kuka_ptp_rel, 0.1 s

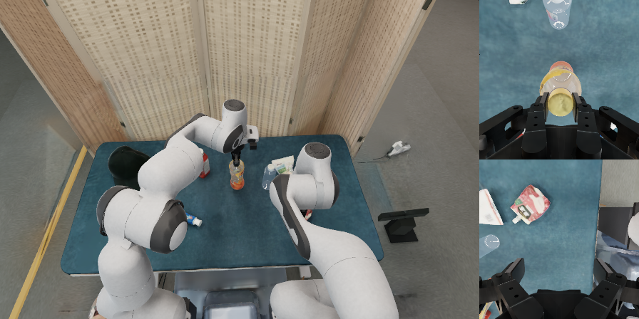R joints 1 -41 -1 -154 0 112 45, 324 -247 302, -1 1 -100, -100 0 1, 85. L joints -15 14 -13 -105 4 120 14, 557 -33 256, 2 -1 -100, -100 -3 -1, 28. Camera -115 -26 1236, 57 -2 -82, -3 -100 0

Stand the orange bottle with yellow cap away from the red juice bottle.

L: PTP_REL {A1 -0.33, A2 0.55, A3 0.01, A4 0.42, A5 0.13, A6 0.12, A7 -0.35}
L: GRIP(0.0)
